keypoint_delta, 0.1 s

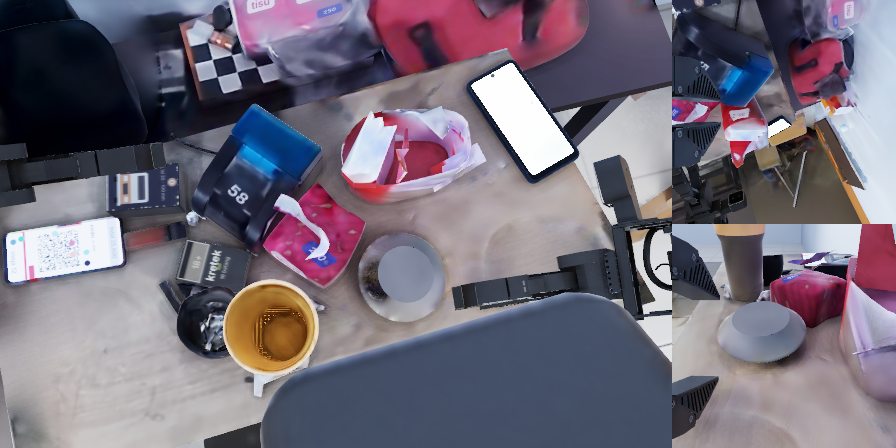R 162 805 98, -81 57 -8, 57 82 10, 73. L -197 661 230, 82 48 30, 56 -79 -25, 20. Camera 862, 0 97 23, 100 0 0

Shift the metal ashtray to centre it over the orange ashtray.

R477499519499507442546541513 L500500500502496499497504501
